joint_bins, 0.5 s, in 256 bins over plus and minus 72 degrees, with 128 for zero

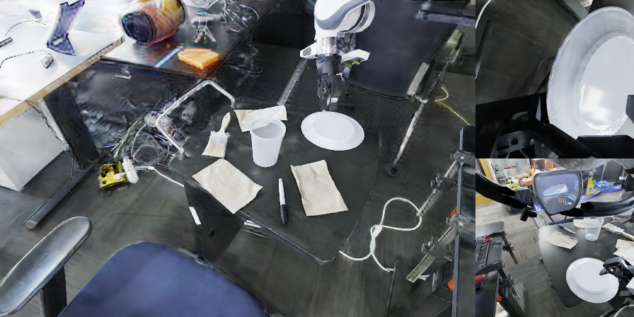R joints -45 71 22 -63 -6 102 -61, 547 -264 27, -29 47 -83, -42 72 55, 88. Camera 427 585 599, 34 -63 -70, -88 -47 0

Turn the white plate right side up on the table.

128 129 128 125 128 132 128 254
